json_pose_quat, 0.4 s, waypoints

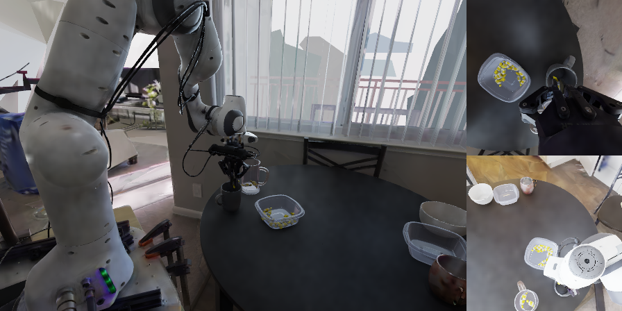R 517 191 136, -1 -2 -100, -49 87 -1, 15. Camera 21 -518 611, 53 76 -38, 82 -57 1
{"arm": {"position": [0.517, 0.191, 0.136], "rotation": [0.008, 0.254, -0.967, 0.008], "gripper": 0.015}}

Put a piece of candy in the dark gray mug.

{"arm": {"position": [0.513, 0.210, 0.106], "rotation": [0.000, 0.242, -0.970, 0.000], "gripper": 0.000}}
